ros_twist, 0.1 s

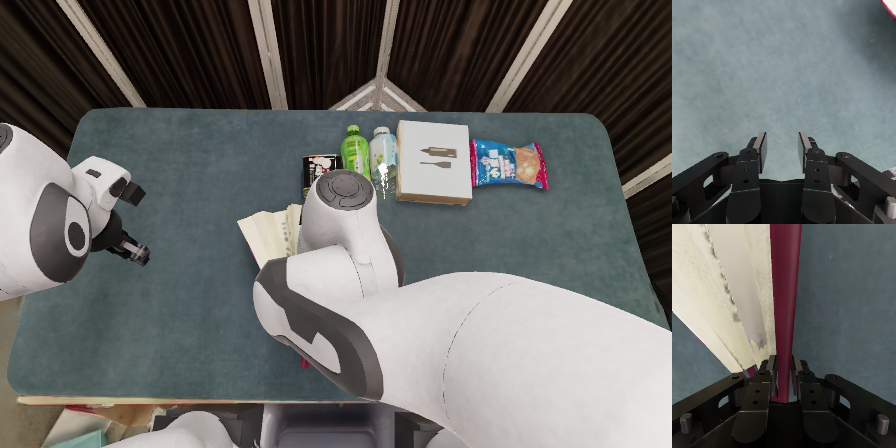R 308 43 118, -14 15 -98, -4 -99 -14, 14. L 330 366 183, -4 -1 -100, -36 -93 2, 30. Camera 147 -4 846, 37 1 -93, 6 -100 1

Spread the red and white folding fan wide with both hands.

right_twist: {linear: {x: -0.004, y: 0.109, z: -0.020}, angular: {x: 0.01, y: 0.01, z: 0.23}}
right_gripper: {position: 0.000}
left_twist: {linear: {x: 0.002, y: 0.032, z: -0.038}, angular: {x: 0.01, y: -0.01, z: 0.37}}
left_gripper: {position: 0.024}
